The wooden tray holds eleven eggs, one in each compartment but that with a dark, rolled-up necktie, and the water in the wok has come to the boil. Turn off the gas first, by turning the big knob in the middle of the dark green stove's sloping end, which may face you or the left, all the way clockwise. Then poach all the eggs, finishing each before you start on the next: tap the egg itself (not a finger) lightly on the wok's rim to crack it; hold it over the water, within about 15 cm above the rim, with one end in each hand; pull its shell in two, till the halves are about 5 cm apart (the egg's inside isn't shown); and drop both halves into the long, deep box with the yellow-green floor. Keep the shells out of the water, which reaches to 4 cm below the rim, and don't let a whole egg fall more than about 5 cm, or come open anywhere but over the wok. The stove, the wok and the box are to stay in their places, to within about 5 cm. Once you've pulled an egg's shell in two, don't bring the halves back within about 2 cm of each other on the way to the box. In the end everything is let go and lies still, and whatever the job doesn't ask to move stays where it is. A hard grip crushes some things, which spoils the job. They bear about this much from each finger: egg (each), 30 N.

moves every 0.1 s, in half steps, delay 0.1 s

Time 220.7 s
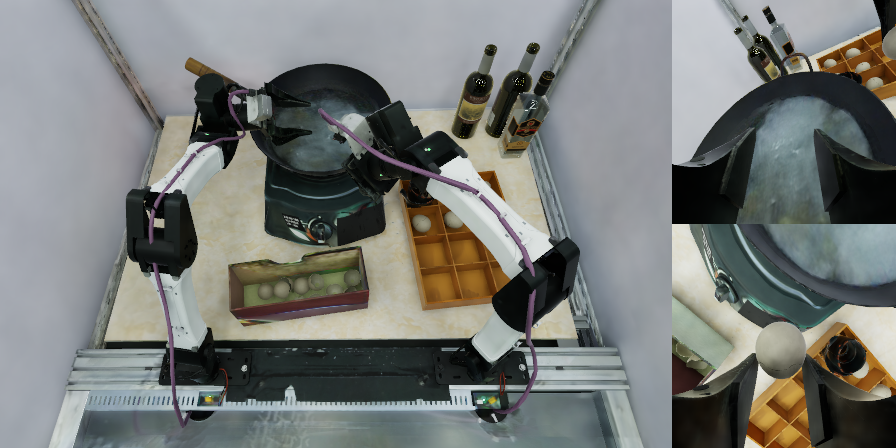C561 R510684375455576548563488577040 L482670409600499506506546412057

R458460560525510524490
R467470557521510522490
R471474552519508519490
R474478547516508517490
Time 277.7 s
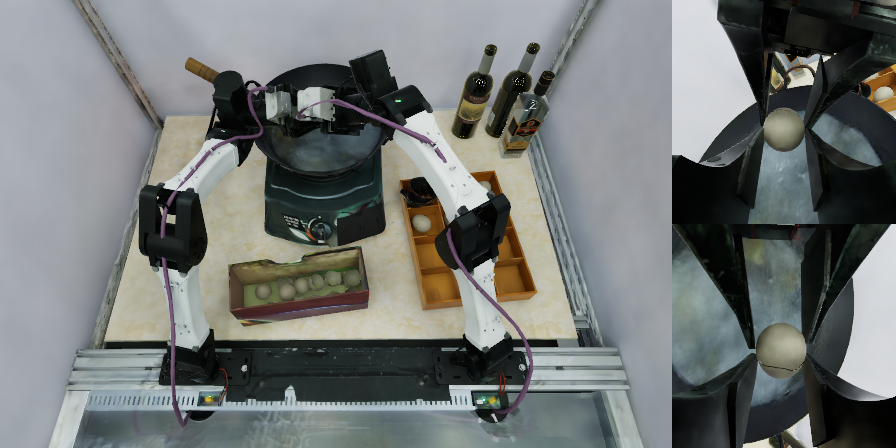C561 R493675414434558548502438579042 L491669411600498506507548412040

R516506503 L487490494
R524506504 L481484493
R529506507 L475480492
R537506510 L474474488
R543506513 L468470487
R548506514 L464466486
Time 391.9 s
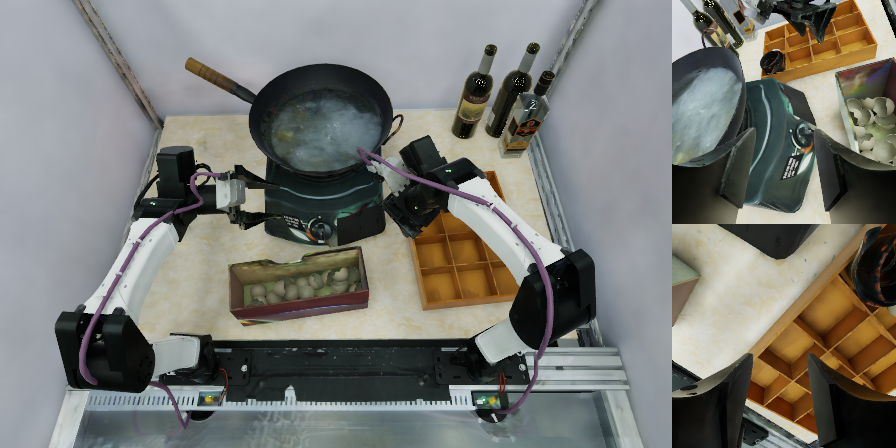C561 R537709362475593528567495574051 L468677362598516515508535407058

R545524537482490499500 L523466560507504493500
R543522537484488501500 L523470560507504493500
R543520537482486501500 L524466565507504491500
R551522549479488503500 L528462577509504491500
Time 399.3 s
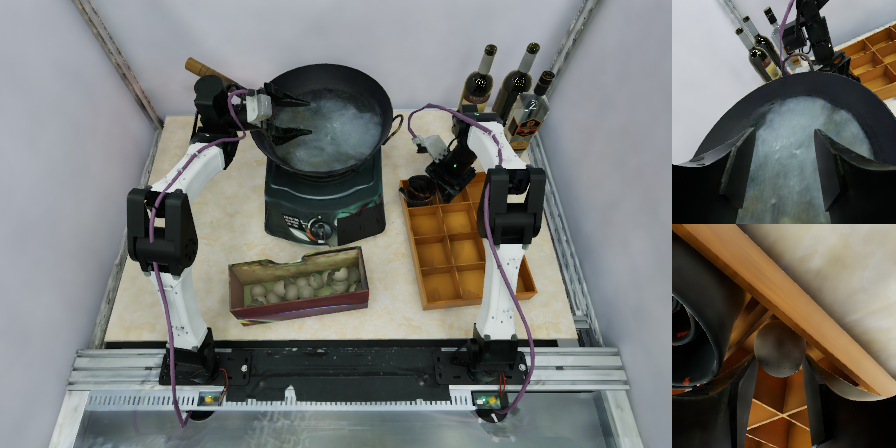C561 R569738398478597504568512573040 L482670410600498507507546412058

R496440501
R498408502
R490372500508500503490
R483358491509500506490
R455360463518500513490
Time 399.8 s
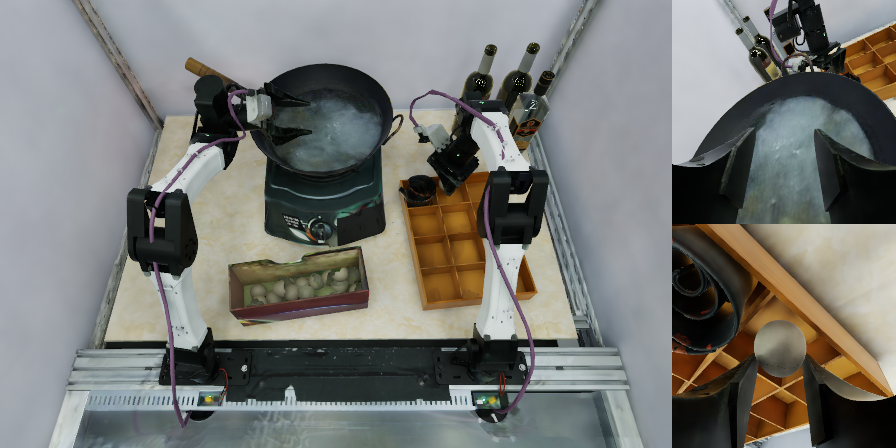C561 R569728400478597507567511573040 L482670410600498507507546412058

R426348446531500521490
R430370455531500519490
R402368466543500525490
R383384485550500528490
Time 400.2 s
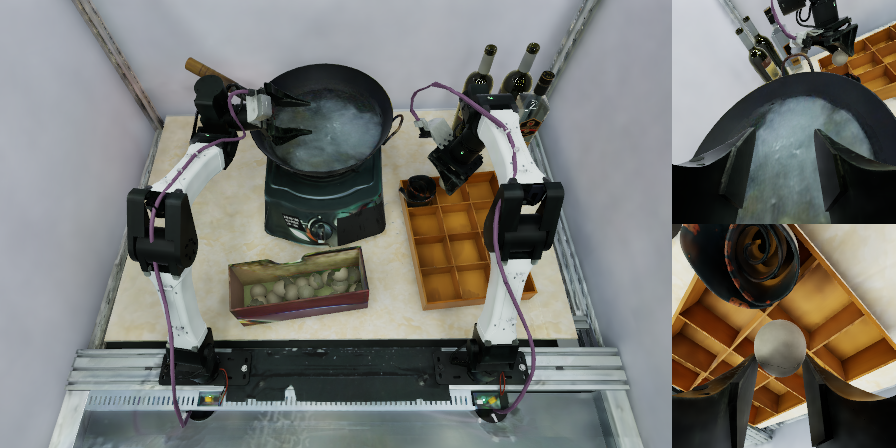C561 R564712391474596513566508574040 L482670410600498507507546412058

R380414481542502527490
R381414487542502527490
R388408503544504527490
R416422509537506524490
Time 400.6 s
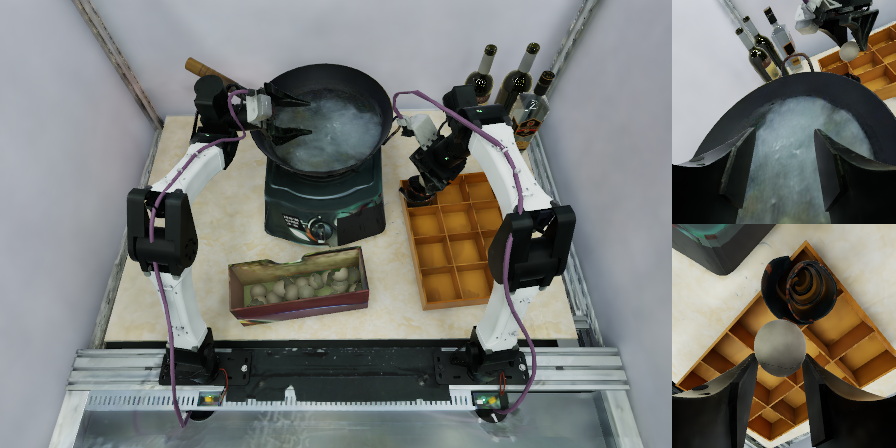C561 R549703386466590526564502577040 L482670410600498507507546412058

R418426507535506524490
R412426504533506521490
R403422499535506522490
R417424501533506519490
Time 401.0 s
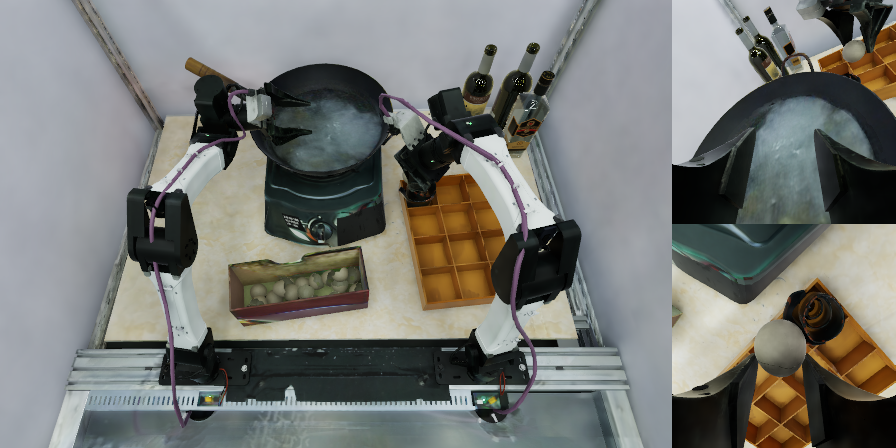C561 R538698385461585536565498576040 L482670410600498507507546412058

R420418504535506520490
R422418506535508520490
R412416504535508520490
R422422504531506519490
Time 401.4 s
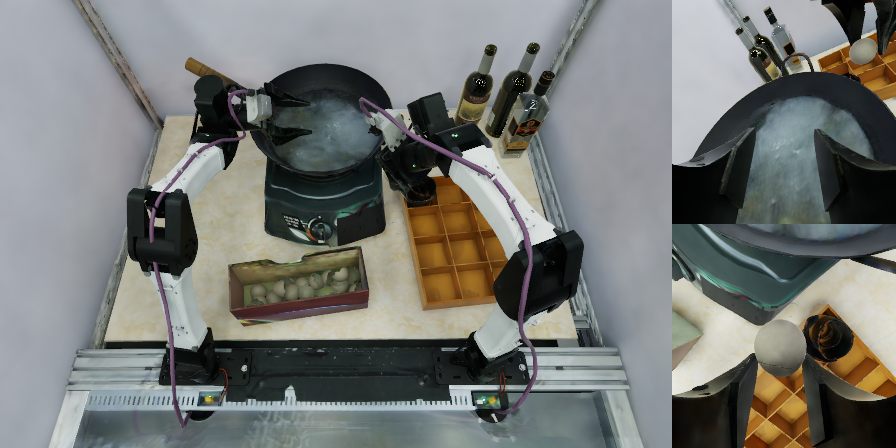C561 R527693383457579543565494576040 L482670410600498507507546412058

R420420506531508519490
R425418510529510521490
R423416512529510519490
R421412510529508521490
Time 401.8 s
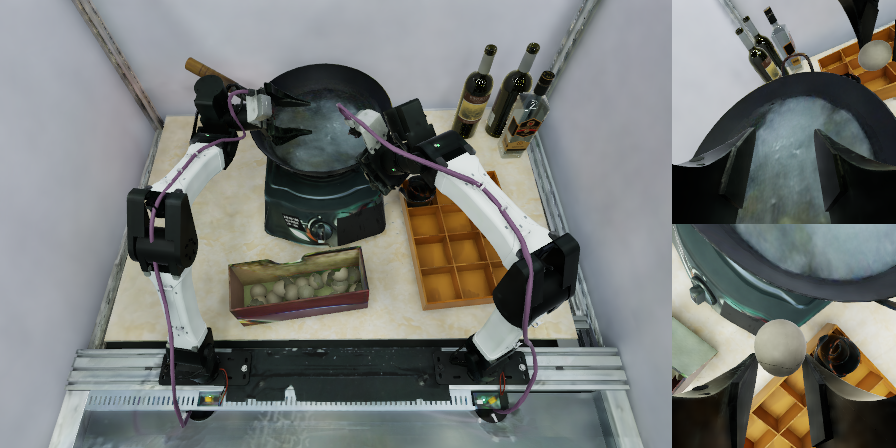C561 R516689381455575548565490576040 L482670410600498507507546412058

R443416517525508520490
R453428531525508520490
R459444540522508518490
R457456540520506517490
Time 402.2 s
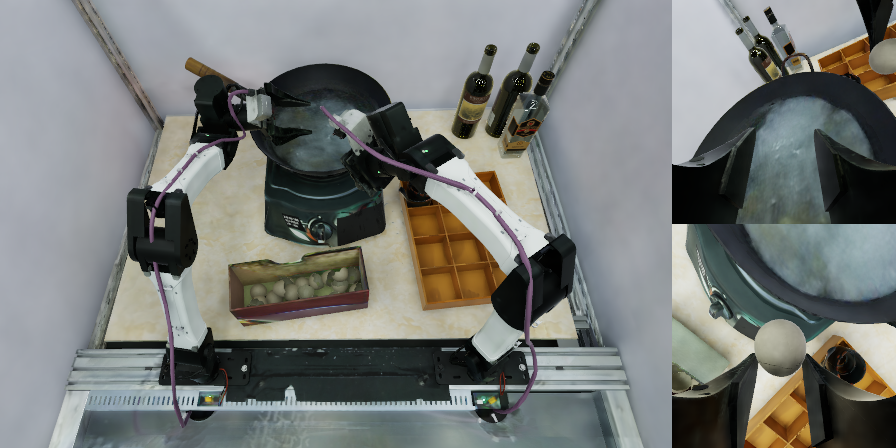C561 R509686380453572551565489575040 L482670410600498507507546412058

R456460538518506515490
R456458534520504517490
R457450532520504517490
R457448532522502518490
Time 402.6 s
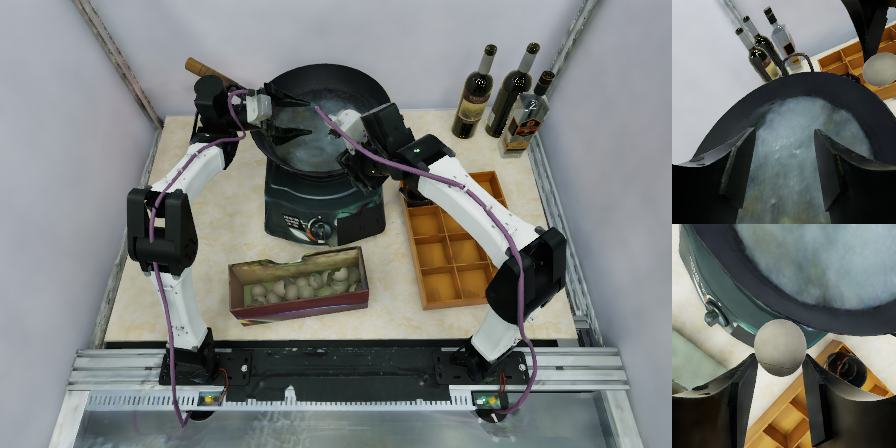C561 R507688383454572552566488574040 L482670410600498507507546412058

R458452532520504517490
R459454530520502517490
R463450527518502517490
R468448523518504517490
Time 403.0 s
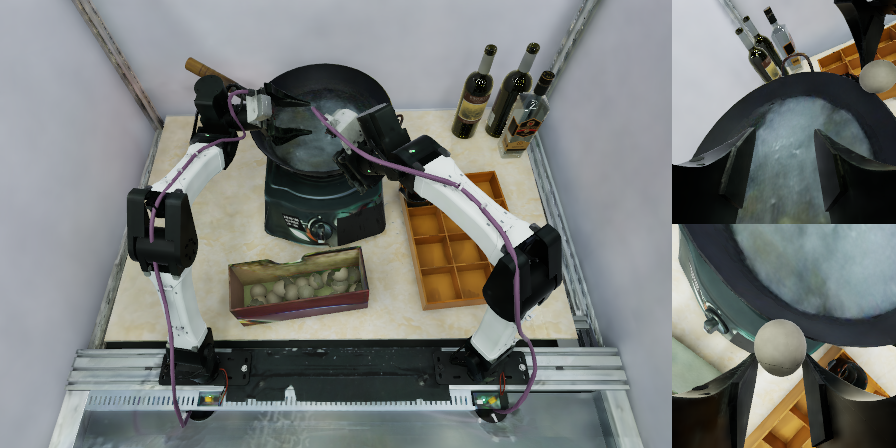C561 R505689384454571553566487574040 L482670410600498507507546412058

R468448523518504517490
R468446523518502517490
R468448523518502517490
R468448523518502517490
R468448523518502515490
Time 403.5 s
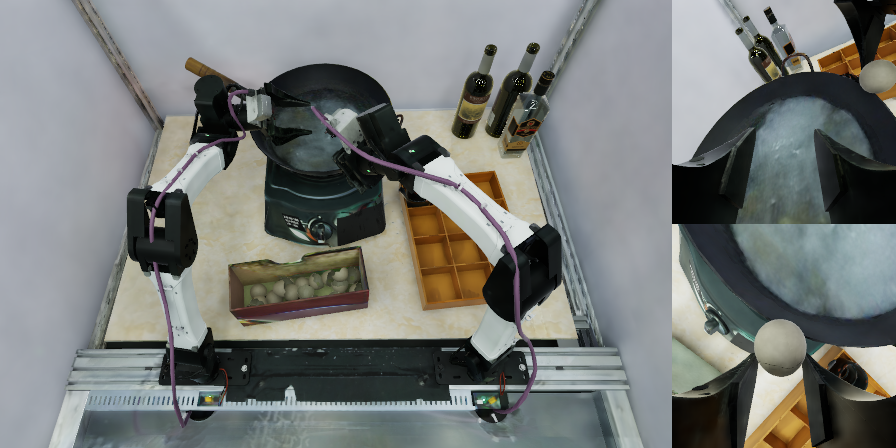C561 R505689384453570554566488574040 L482670410600498507507546412058

R476456521514502512490
R488472512509502507490
R499490506
R504502501
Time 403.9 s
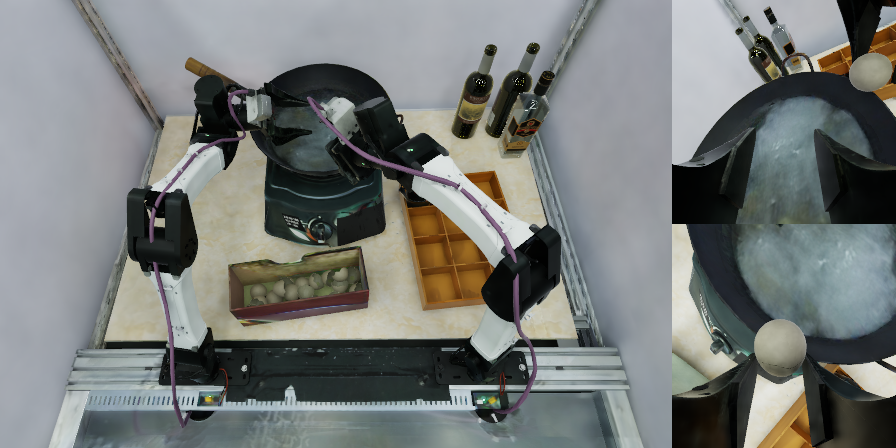C561 R500682388449562559568487572040 L482670410600498507507546412058

R507506497
R507506497
R505506497
R505506497
R505506497
R505506497
R505506497
R505506497
R503506496
R503506496
R503506496
R503504496
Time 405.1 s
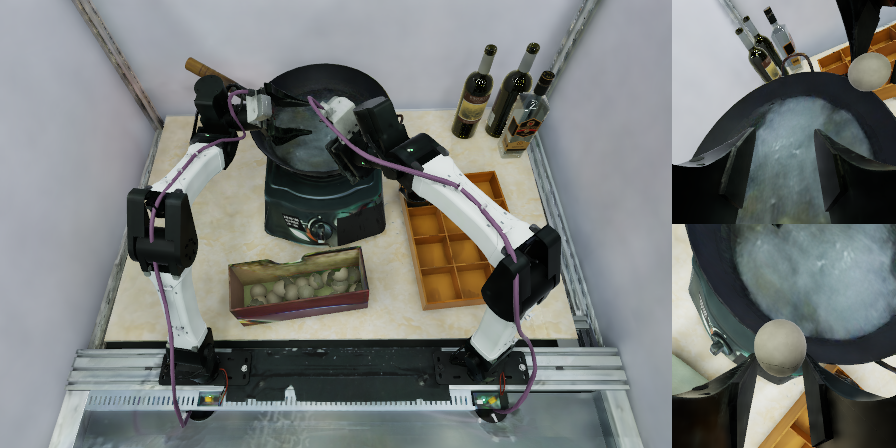C561 R501682387449563559568487572040 L482670410600498507507546412058

R500504498
R500502498
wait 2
R500506500
R500510500
R500516500
R500522500
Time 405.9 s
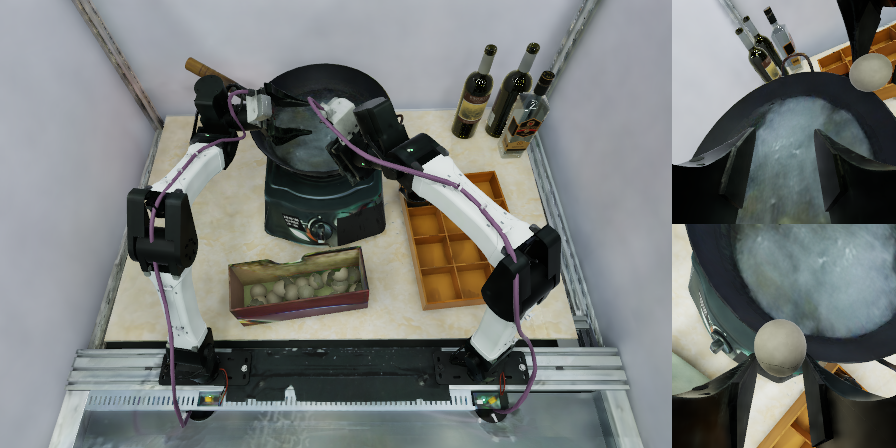C561 R501683387450564558568487573040 L482670410600498507507546412058

R498518502
R495510505
R495506507505500505490
R497512504
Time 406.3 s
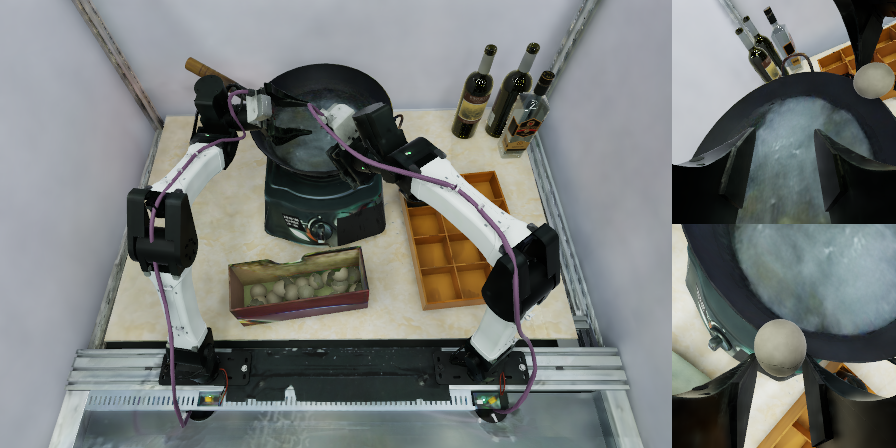C561 R501686387450565558567487573040 L482670410600498507507546412058

R498518502
R500500500500500500490
hold
hold
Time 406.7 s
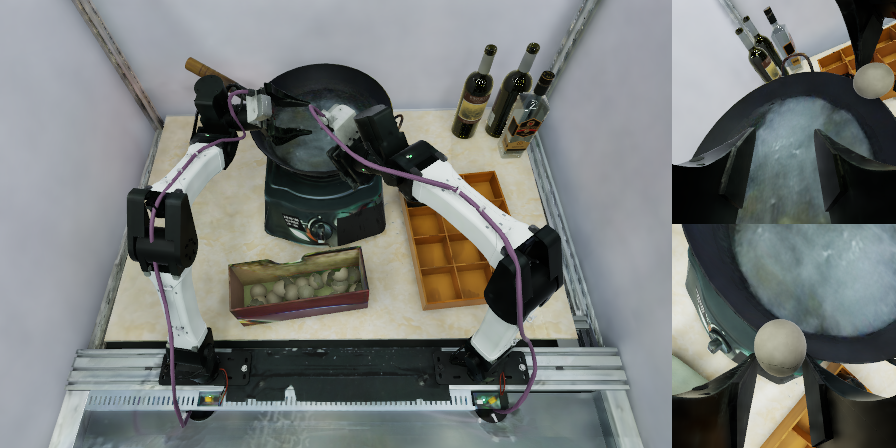C561 R501686387449563559568487572040 L482670410600498507507546412058

hold
R496480510507488493490
R495462517516476486490
R491448533525464482490
R489442541531458481490
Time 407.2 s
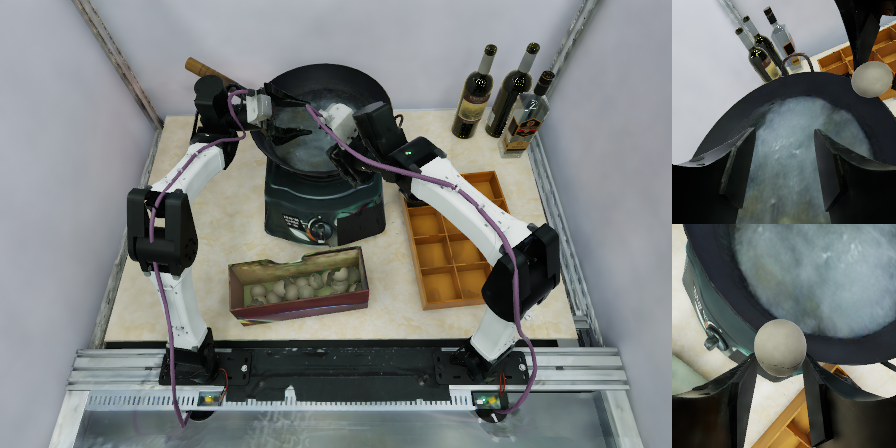C561 R501685388450564558564482575040 L482670410600498507507546412058

R488454551533454481490
R485470556532452479490
R480482562532450477490
R478486565532450477490
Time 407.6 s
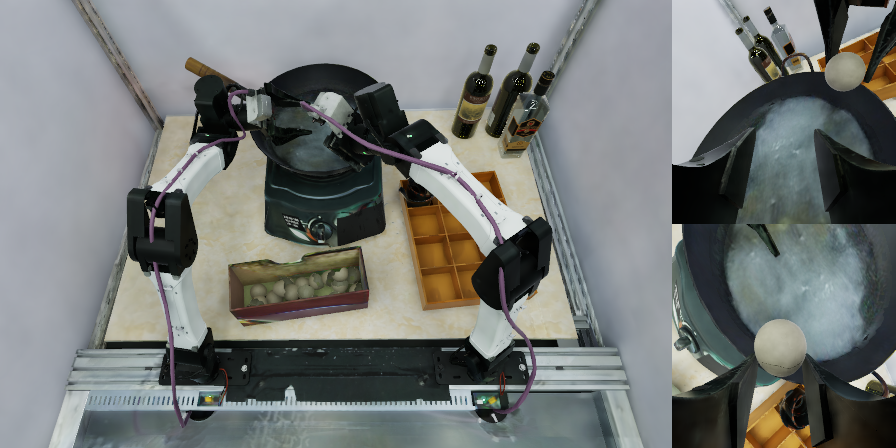C561 R500678396445561557547466582040 L482670410600498507507546412058

R476486561532450479490
R480484551529454482490
R481482542525460486490
R486482524518470491490
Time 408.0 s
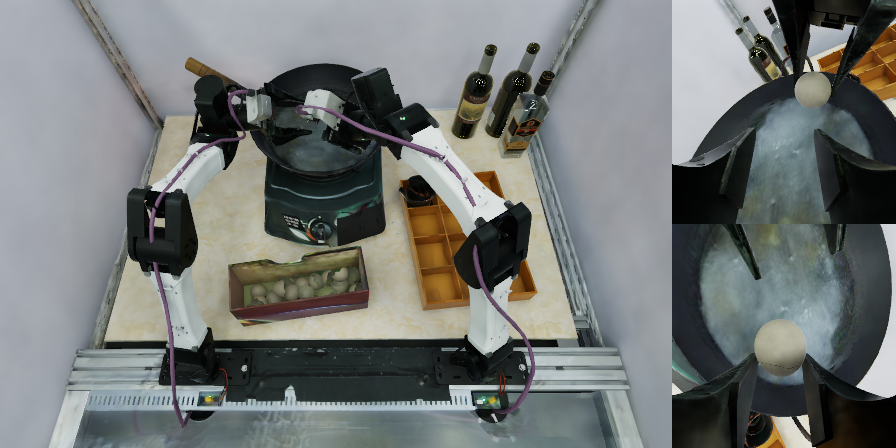C561 R497679405440561553525452584040 L482670410600498507507546412058

R487484520515474492490
R489486517513478494490
R489488520513480496490
R491490521513482496490
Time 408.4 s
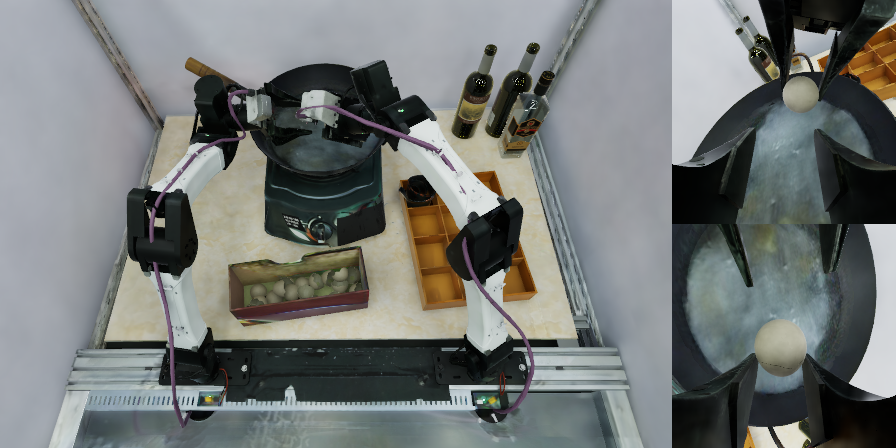C561 R496677409438560550514446583040 L482670410600498507507546412058

R491492521511482498490
R491490519511482498490
R491486519511482498490
R494488511508486499490
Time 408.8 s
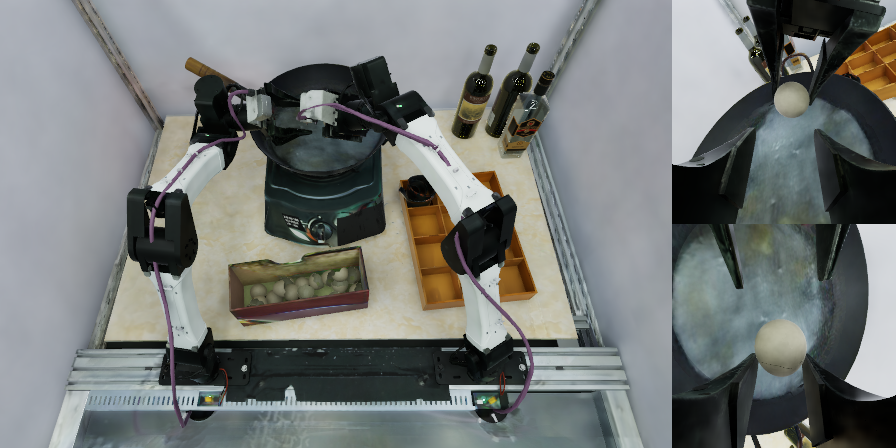C561 R495677412437560549506441581040 L482670410600498507507546412058

R493490505506490501490
R494492501502492502490
R494492501501494504490
R494490501501494504490
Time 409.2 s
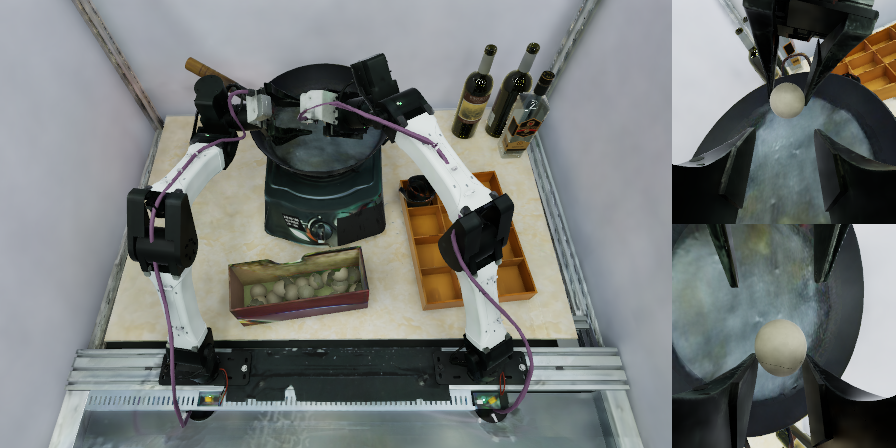C561 R495677413437561548504440580040 L482670410600498507507546412058

R494492501501494504490
R496492501501496504490
R498492502
R498496502
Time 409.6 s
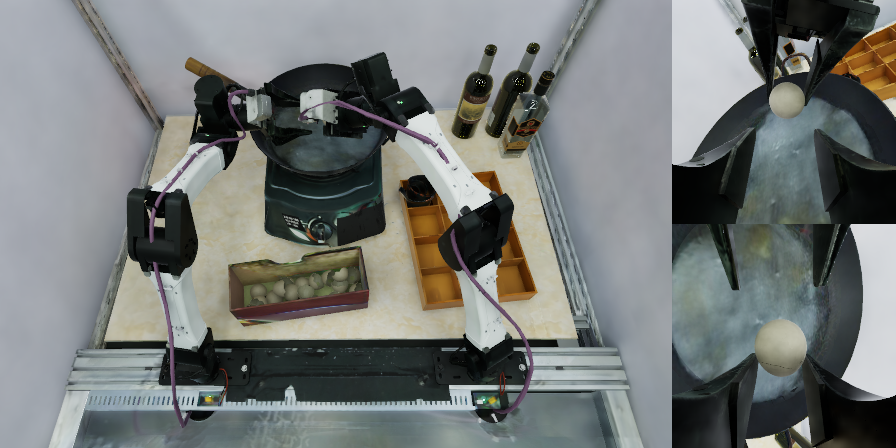C561 R495677413435560547503440580040 L482670410600498507507546412058

R498496502
R498496502
R500496502
R500496502
R500496502
R500496502
R500496502
R500496502
R500496502
R500496502
R500496502
hold
L510498502
L518498501
L530496501
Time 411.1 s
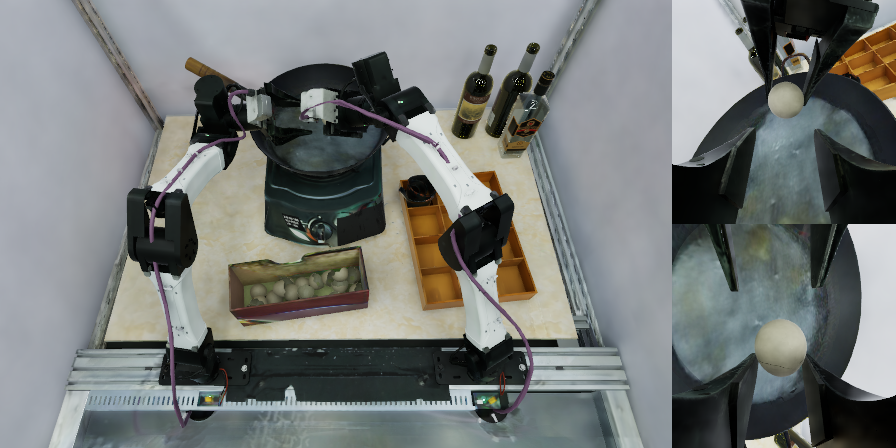C561 R494676413434559547503440580040 L482670410600498507507546411058

L536494502
L536492506
L522490512
L518488515504494499500
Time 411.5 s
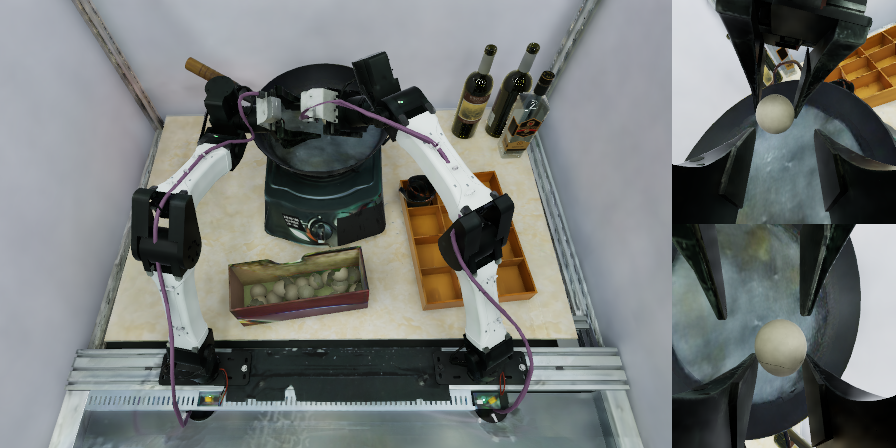C561 R494676413434559547503440580040 L488671407600499504504545411058

L513486518504494499500
L518486517504494499500
L520486515504496499500
L522490516
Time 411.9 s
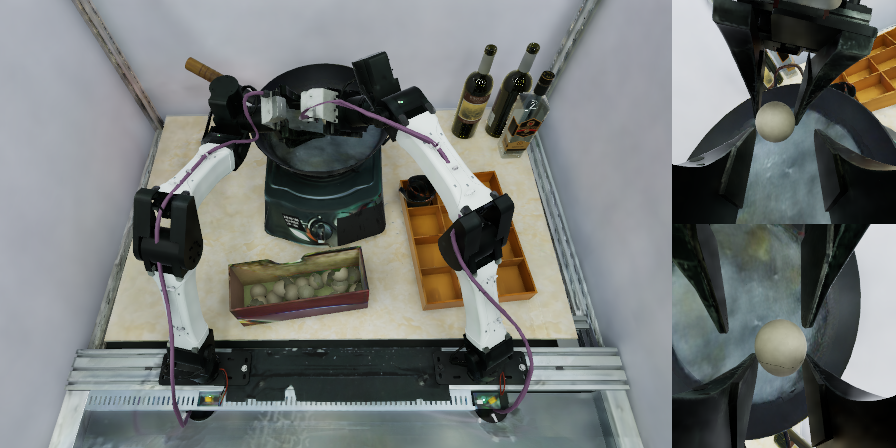C561 R494676413434559547503440580040 L490670407600499505505545411058

L518492517
L511496518
L505498519
L503502521
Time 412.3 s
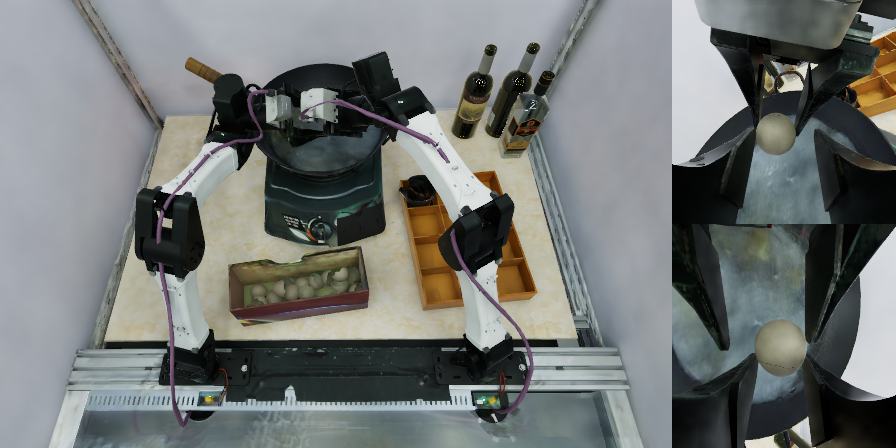C561 R494676413434559547503440580040 L492669407600498504504546411058

L503502519
L503500519
L501504518
L502510514
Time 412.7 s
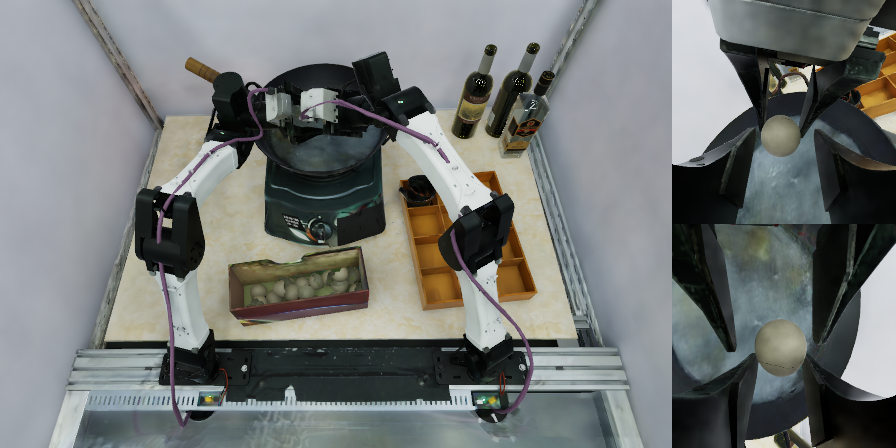C561 R494676413434559547503440580040 L492667408600498505506547412058

L503516509
L501512504
hold
hold
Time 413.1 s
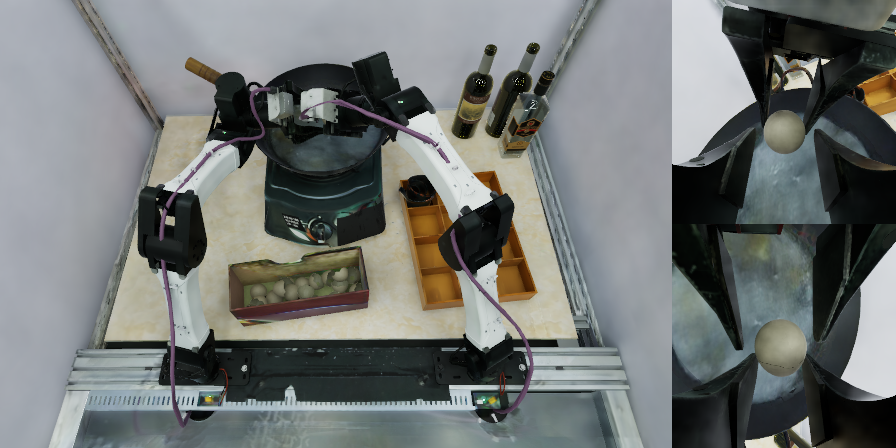C561 R494676413434559547503440580040 L492669410600498507507546411058

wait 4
L500498498502500500492
L500498498502500500492
L500498498502500500484
L498498498500500500484
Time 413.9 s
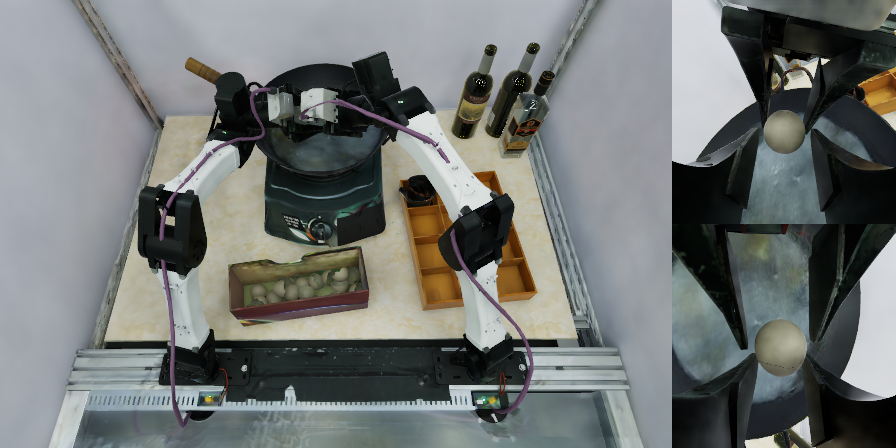C561 R494676413434559547503440580040 L493669410600498506507547412048

L498498498500500500484
L498498498500500500489
L498498498500500500492
L498498498500500500492
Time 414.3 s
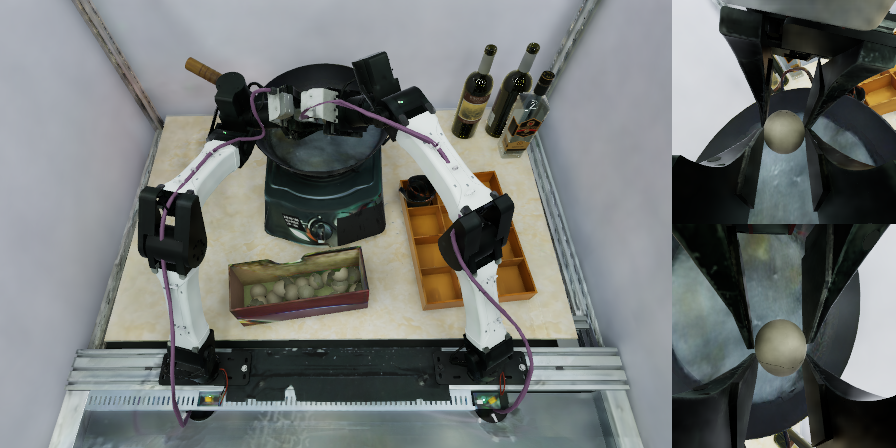C561 R494676413434559547503440580040 L493669410600498506506547412041

R504502501 L494494497
R508502503 L491490494
R514502504 L485484494
R519502507 L477480490
R525502508 L471474489
R533504509 L470468485
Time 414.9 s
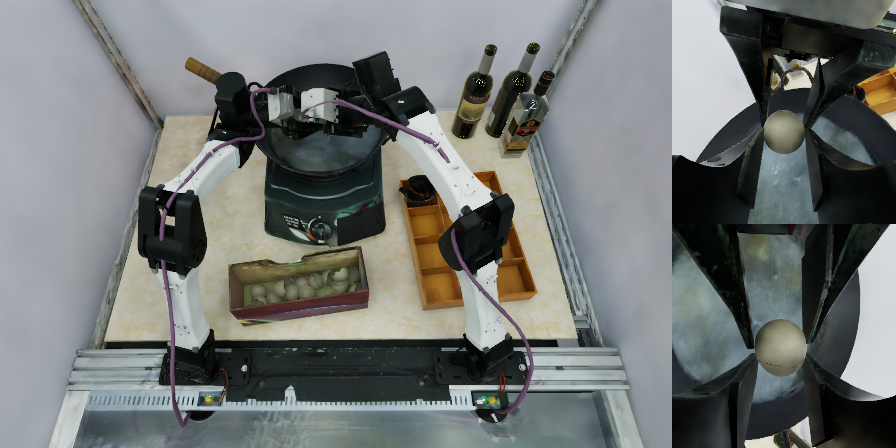C561 R494676413434559546503440580040 L493669410600498507507547412041

R539504512 L464462484
R544506515 L458458481
R540508490497512493490 L446458457498496502490
R540510468492520489490 L432458432495492503490
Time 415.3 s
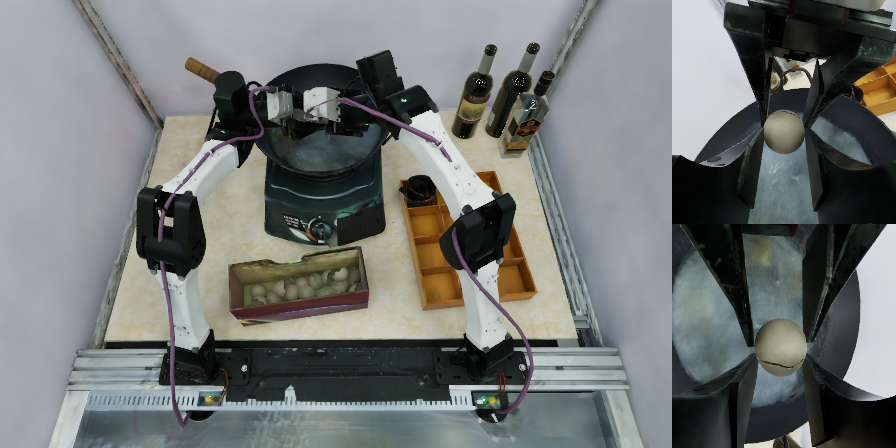C561 R494676412430557543501441581040 L492668409600499507507545411041

R542510466490524486490 L434458431497492504490
R543502456490534484490 L431452424499490506490
R521502430483532489490 L445466424499488506490
R503508401475530490490 L451502413489486508490
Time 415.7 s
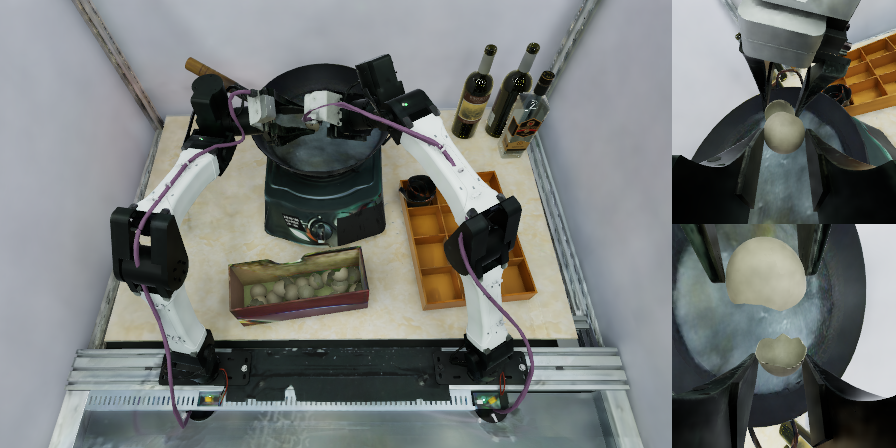C561 R498677410437561548506442581040 L484662399599501512511544411040

R494504412479522493490 L461514439487488508490
R494506408477522492490 L458510445489484508490
R505516408475526492490 L454510444491482509490
R506522396471530489490 L448518429486480510490
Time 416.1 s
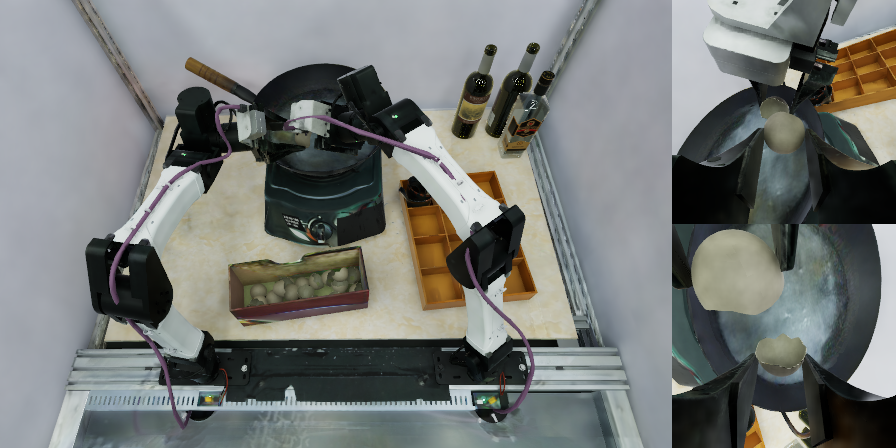C561 R494675399443565550511446584040 L479662388598505516513539409040

R508518412475526490490 L456510444491484507490
R503516407477526490490 L458506445493484507490
R506518408475528490490 L458518443489482508490
R508518398475532490490 L452534430482480509490
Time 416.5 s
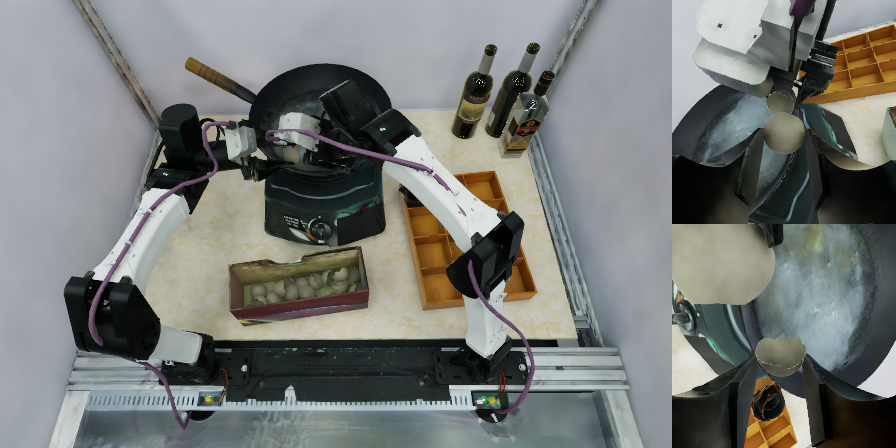C561 R491677387451572549519454587040 L474663376596510524519536409040

R510512414479524491490 L460524447487484508490
R510512412479524491490 L460524445491484507490
R516518413479528491490 L460534445489484508490
R513520405477532490490 L454552434482482509490
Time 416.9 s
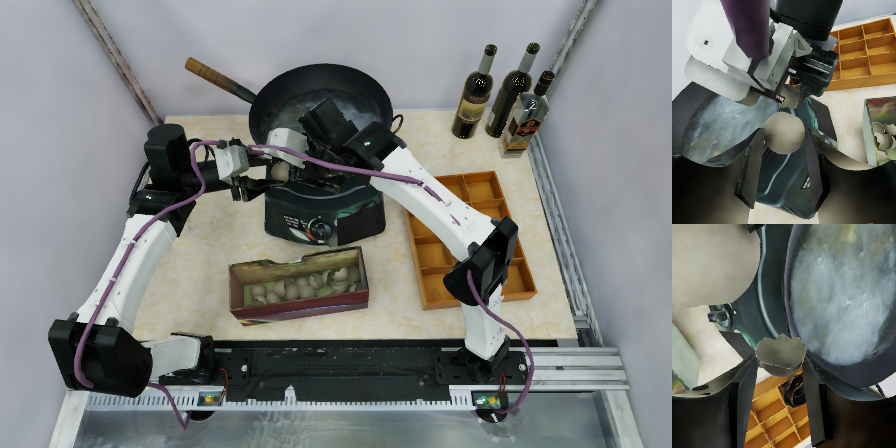C561 R488680377456577546523460589040 L469664367594514530524533409040

R513514421483524491490 L463538450487486506490
R511520419483524491490 L465538450489486506490
R514524421483526489490 L465550450487486506490
R514532411481530489490 L459566441485484508490
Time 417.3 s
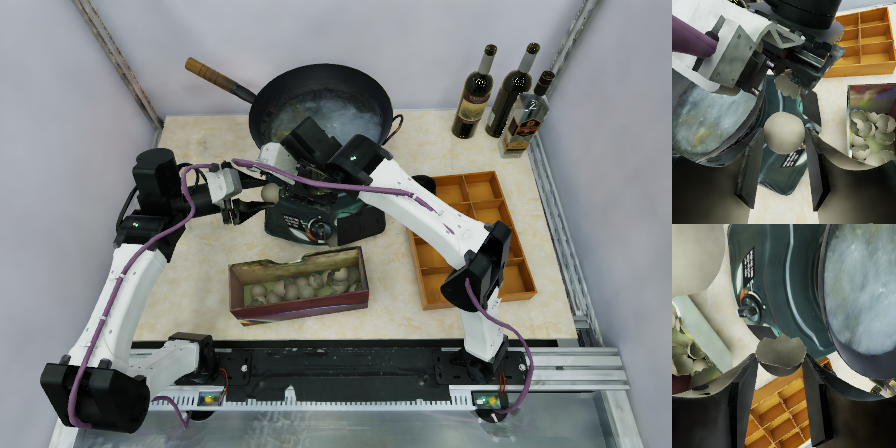C561 R485682367462581544531466589040 L464668358592519536529530409040

R516530424484524487490 L467550454489488506490
R518540424482522487490 L471550455489488506490
R523546431482524485490 L471558455489488506490
R520558422480526485490 L466576448485486508490
